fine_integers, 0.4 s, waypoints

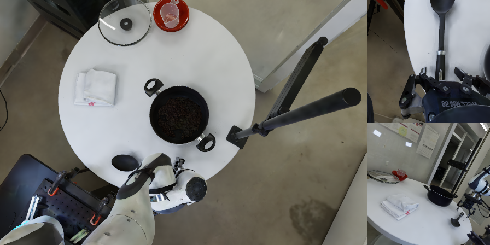R 423 -281 16, -8 25 -96, 95 31 0, 87. Camera 515 -289 1036, 12 8 -99, 52 -86 -1
42305,-28109,1560,-17128,-23575,-2338,8748

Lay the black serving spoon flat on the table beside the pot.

42685,-29515,10760,-17315,-23551,-2340,8777
